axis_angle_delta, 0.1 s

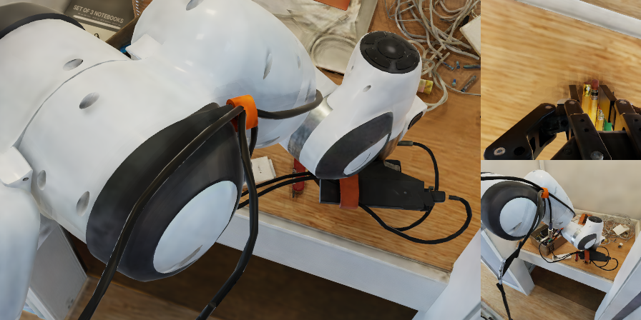R 591 -218 13, 0 0 -100, -35 94 0, 27. Camera 85 -266 930, 46 21 -86, 41 -91 0

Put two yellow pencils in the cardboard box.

position: -0.2 0.0 -0.1; rotation: -0.90 0.43 0.02 0.4; gripper: 0.0
